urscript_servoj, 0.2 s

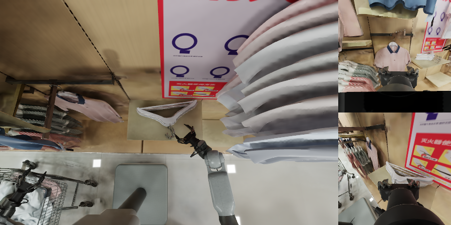R joints 50 -1 -93 94 68 -15 -39, 544 -360 199, 60 57 -56, 68 -73 0, 89. L joints 92 -69 -103 -117 -22 31 76, 296 466 248, 90 -33 -28, -35 -94 1, 89. Camera 374 -290 1250, 26 0 -97, 0 -100 0
servoj([0.8687, -0.0119, -1.6269, 1.6410, 1.1933, -0.2634, -0.6725]) # right
rq_move(0) # right
servoj([1.6134, -1.2085, -1.7934, -2.0391, -0.3894, 0.5495, 1.3272]) # left
rq_move(0) # left

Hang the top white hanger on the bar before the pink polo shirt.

servoj([0.9240, 0.1856, -1.7751, 1.5670, 1.2518, -0.2548, -0.6202]) # right
